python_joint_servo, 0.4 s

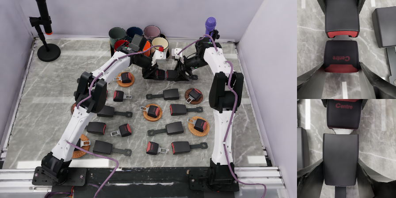R joints 4 143 123 -66 -51 -86, 492 -164 59, 0 78 -63, 100 3 4, 49. L joints -29 156 142 -41 49 47, 494 -74 59, -2 -85 -53, -100 2 0, 51. Camera -165 12 963, 49 -4 -87, 2 -100 6
right.servo_j([0.073, 2.495, 2.153, -1.161, -0.893, -1.500])
right.gripper.move(0.049)
left.servo_j([-0.499, 2.723, 2.470, -0.721, 0.863, 0.816])
left.gripper.move(0.051)

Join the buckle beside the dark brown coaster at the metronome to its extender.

right.servo_j([0.061, 2.560, 2.126, -1.118, -0.930, -1.527])
right.gripper.move(0.005)
left.servo_j([-0.502, 2.754, 2.438, -0.689, 0.831, 0.828])
left.gripper.move(0.009)
